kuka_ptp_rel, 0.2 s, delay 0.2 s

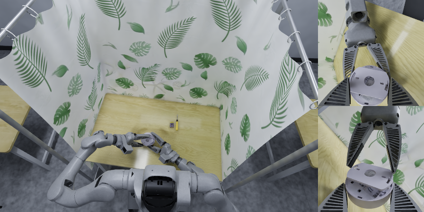R joints -100 -34 -22 -115 -43 24 -1, 360 78 88, 61 80 -4, 47 -32 82, 99. L joints 109 61 -25 -129 16 -38 -49, 333 110 122, 27 -72 -64, -40 52 -76, 83. Camera -173 9 1381, 53 1 -85, 4 -100 1

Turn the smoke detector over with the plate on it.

R: GRIP(68.4)
L: PTP_REL {A1 -0.84, A2 0.36, A3 1.11, A4 0.24, A5 0.28, A6 0.37, A7 0.38}
L: GRIP(81.8)
